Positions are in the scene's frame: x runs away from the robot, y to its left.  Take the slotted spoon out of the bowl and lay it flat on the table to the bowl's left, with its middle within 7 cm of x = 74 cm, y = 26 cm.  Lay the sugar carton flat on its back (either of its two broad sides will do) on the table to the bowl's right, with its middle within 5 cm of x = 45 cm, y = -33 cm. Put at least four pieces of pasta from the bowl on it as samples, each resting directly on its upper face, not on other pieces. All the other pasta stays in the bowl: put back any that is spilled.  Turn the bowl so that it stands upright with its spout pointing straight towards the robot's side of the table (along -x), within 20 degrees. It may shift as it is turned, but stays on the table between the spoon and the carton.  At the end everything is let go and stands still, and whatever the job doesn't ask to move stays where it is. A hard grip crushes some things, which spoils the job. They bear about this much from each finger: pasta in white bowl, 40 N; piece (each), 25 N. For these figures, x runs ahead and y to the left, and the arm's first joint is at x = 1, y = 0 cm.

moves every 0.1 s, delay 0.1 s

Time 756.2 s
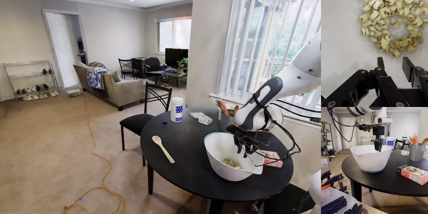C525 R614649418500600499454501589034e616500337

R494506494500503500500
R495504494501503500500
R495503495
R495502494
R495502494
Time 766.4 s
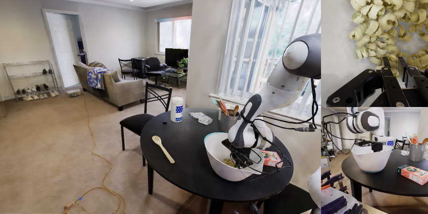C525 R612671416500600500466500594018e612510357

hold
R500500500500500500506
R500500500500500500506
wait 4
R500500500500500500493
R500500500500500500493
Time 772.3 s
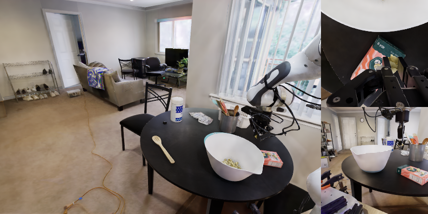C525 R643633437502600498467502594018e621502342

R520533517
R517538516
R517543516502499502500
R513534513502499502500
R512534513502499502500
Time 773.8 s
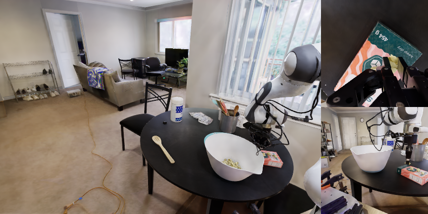C525 R653661443501600497466504594018e622515364

R502510506503499501500
R502511505503500502500
R502509505503500502500
R503507505504500502500
R503504505504499502500
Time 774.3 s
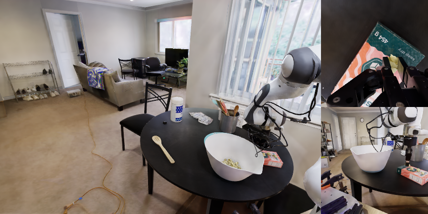C525 R653663443502600497466504594018e622517366

R502502505504499502500
R502501504503499502500
R502501504503500501500
R502501503
R501501502
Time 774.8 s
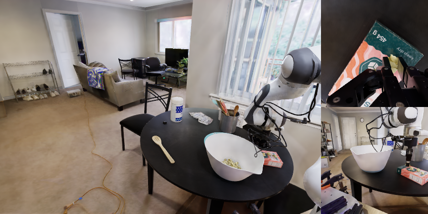C525 R654664444501600499466501594018e623517366

hold
hold
hold
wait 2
R500500499500500500509
R500500499500500500510
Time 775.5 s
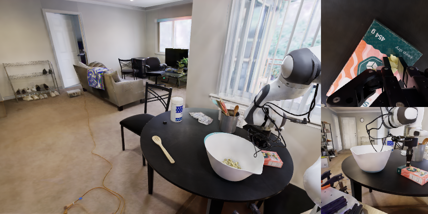C525 R654664445500600500466501594019e623517367

R500499499500500500507
hold
R500486499
R501473499
R507454497500500500540
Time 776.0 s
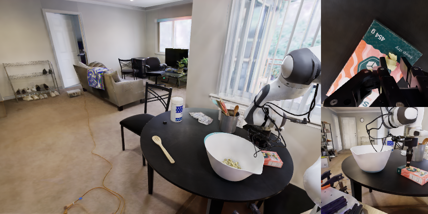C525 R654663445500600500466500594027e623516365

R513438493499500500540
R520426488498499500540
R524421485498499500540
R525422483498499500540
R524426482497499500531
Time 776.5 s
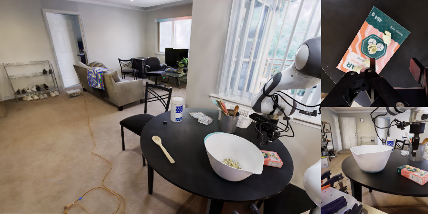C525 R661641445500600502467498594065e624508354

R522437483497499499522
R520446485497499499513
R516459487497499499500
R513469489497499499500
R509480490496499498500
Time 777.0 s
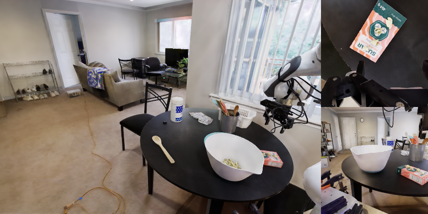C525 R667622443498600503467497594088e626503343

R507488491496499498500
R505493492496499498500
R505494493496499498500
R505494493496499498500
R505494493496499498500
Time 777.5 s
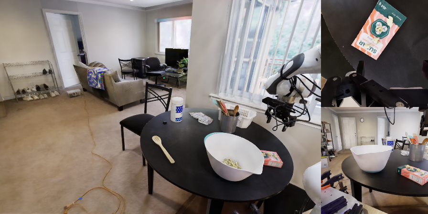C525 R668621442499600502466498594088e626502342

R504494495
R503495497
R501497498
hold
hold
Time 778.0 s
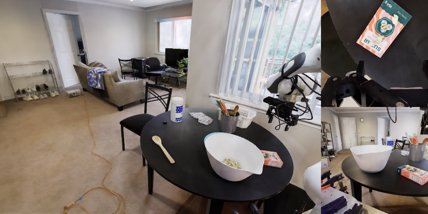C525 R670619441500600499465501594088e626502342

R498501500
R498501500
hold
hold
hold
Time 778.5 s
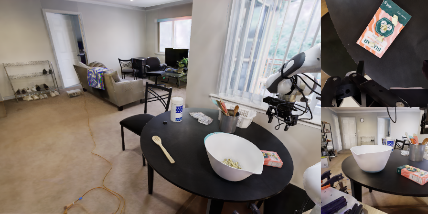C525 R669619441500600499465501594088e626502342

hold
hold
hold
hold
hold
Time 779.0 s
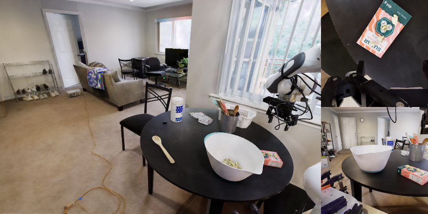C525 R669619441500600499466501594088e626502342

hold
hold
hold
hold
hold
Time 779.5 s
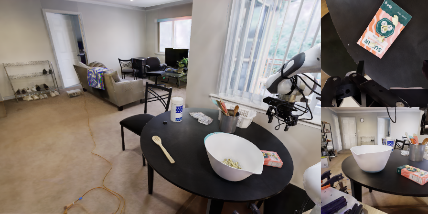C525 R669619440500600499466501594088e626502342

hold
hold
hold
hold
hold
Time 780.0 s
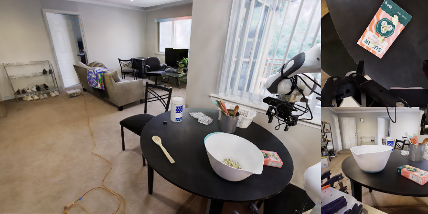C525 R669619440500600499466501594088e626502342

done
